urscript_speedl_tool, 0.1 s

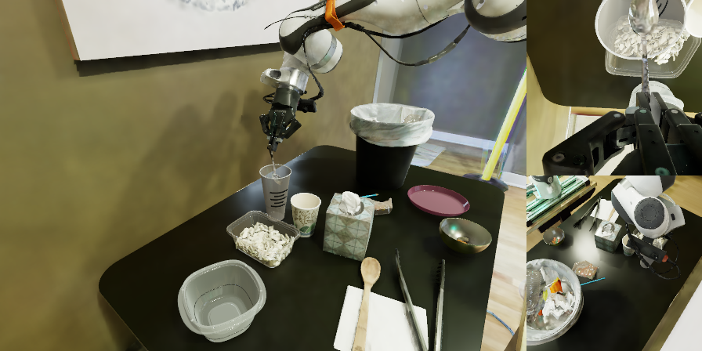R 19 300 758, -31 82 -48, 83 -1 -55, 9. Camera 562, -1 46 89, 100 3 0

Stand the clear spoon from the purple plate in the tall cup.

speedl(in_tool([0.106, -0.002, 0.150, 0.00, 0.00, 0.00]), a=5)
rq_move(255)
